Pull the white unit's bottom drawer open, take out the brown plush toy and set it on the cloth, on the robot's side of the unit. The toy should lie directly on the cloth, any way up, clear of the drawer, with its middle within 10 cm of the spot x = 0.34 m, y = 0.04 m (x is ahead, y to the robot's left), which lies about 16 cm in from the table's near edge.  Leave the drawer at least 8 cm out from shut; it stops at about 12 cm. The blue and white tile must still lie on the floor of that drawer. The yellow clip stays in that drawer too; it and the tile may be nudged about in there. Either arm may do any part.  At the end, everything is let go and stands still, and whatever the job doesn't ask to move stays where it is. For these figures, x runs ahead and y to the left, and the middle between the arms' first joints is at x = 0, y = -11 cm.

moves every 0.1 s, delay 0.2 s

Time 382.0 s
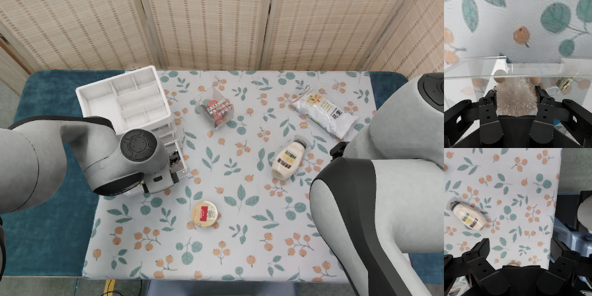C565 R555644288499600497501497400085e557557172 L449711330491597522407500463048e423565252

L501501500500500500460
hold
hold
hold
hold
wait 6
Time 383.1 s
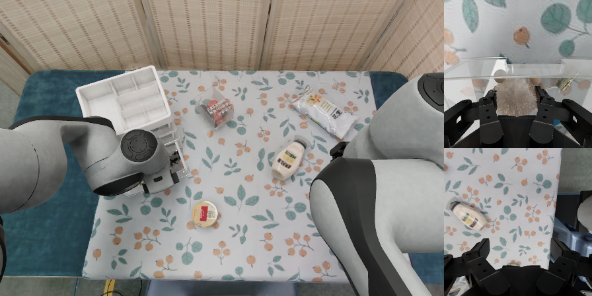C565 R555644288499600497501497400085e557557172 L449711329491597522407500463048e423565251

L500494499
L501486497
L502472494
L503457491
L501443488
L497435484
L493450484499501503490
L490468484499502504490
L490485486498502504490
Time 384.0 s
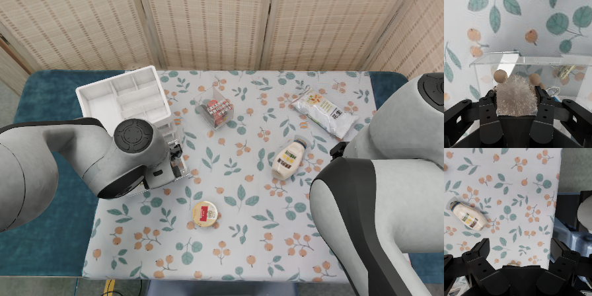C565 R555644288499600497501497400085e557557172 L453698329494597523408504462048e426559242

L492495489498501503490
L494499492497501502490
L495499494
L496497496
L497496498
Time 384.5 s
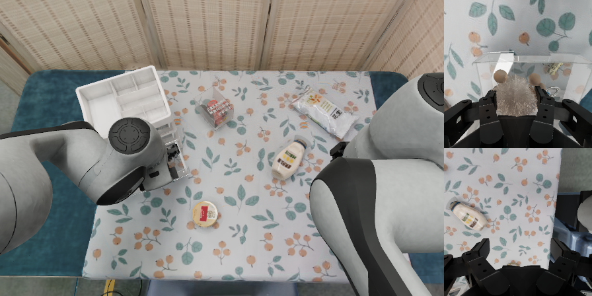C565 R555644288499600497501497400085e557557172 L451693326492597523407501463048e429555234

L498497499
L499498499
hold
hold
hold
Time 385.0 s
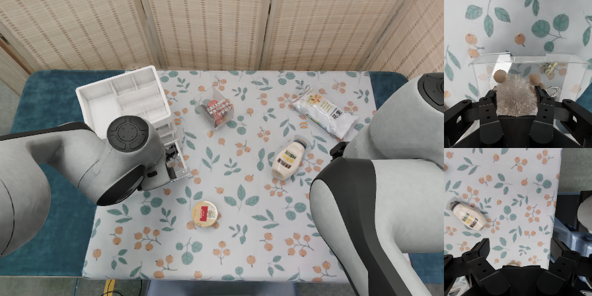C565 R555644288499600497501497400085e557557172 L451692325491597522407500464048e429554232

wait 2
L502501488
L503502476499500499490
L505502462498500499490
L505501455
L504499458500500499490
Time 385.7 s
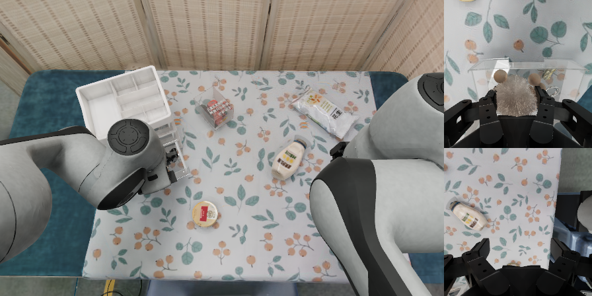C565 R555644288499600497501497400085e557557172 L451693321491598520407499463048e430554231

L502500458500500499490
L502502457500501499490
L504503460
L505512463501501499490
L505519466
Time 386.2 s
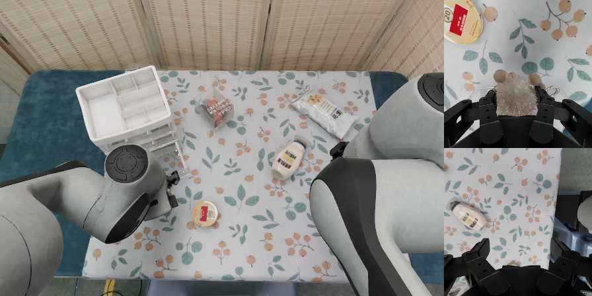C565 R555644288499600497501497400085e557557172 L453695305493599515407499463048e436551221

L505519475
L505523483
L507524490501499497490
L509526494501498496490
L512526498500498495490
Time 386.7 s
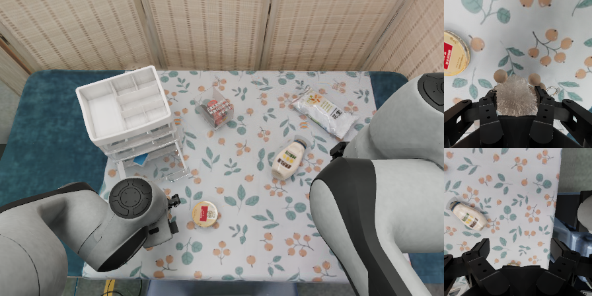C565 R555644288499600497501497400085e557557172 L452701293490598516406496465048e437551219

L513523502500498494490
L512520505499498494490
L511518506499498495490
L510515505499499496490
L510514505500499497490
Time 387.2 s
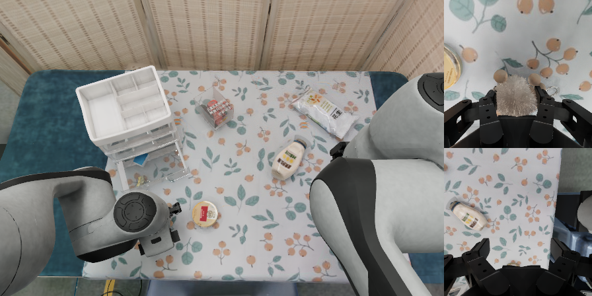C565 R555644288499600497501497400085e557557172 L453708290491598516407498464048e429553230

L508514504
L508515504
L507513504
L506511504
L506509504
